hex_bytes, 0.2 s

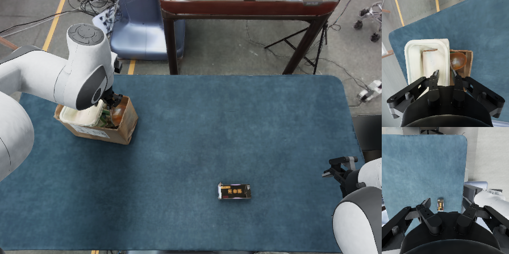R 329 546 60, 1 100 1, 2 1 -100, 85. L -294 675 371, -25 97 3, 95 25 -19, 35. Camera 867, 0 92 39, 100 0 0

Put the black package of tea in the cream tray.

8008008008008008000037FD7FA7D5800800800284
